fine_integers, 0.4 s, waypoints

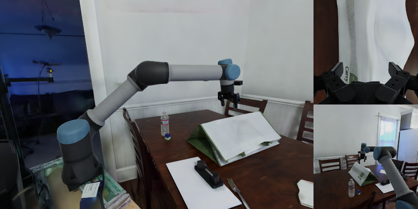R 805 -377 259, 19 -9 -98, -42 -91 0, 85. Camera -125 -614 485, 70 68 -22, 69 -73 -5
80461,-37676,25917,30063,-6637,3186,8499

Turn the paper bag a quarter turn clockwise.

80968,-38377,24582,30096,-6573,3170,8500
